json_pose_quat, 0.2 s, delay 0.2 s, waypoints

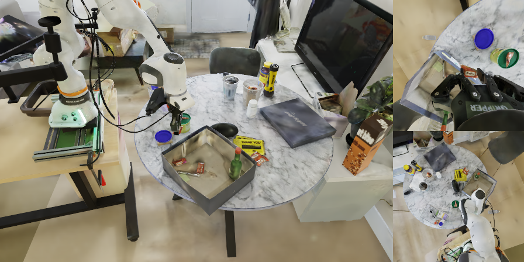R 418 -270 160, -2 2 -100, 39 92 1, 45. Camera 307 -1080 907, 17 71 -68, 97 -24 -1
{"arm": {"position": [0.418, -0.270, 0.160], "rotation": [0.010, -0.199, -0.980, -0.010], "gripper": 0.045}}

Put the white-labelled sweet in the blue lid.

{"arm": {"position": [0.392, -0.221, 0.147], "rotation": [0.003, -0.192, -0.981, 0.000], "gripper": 0.004}}
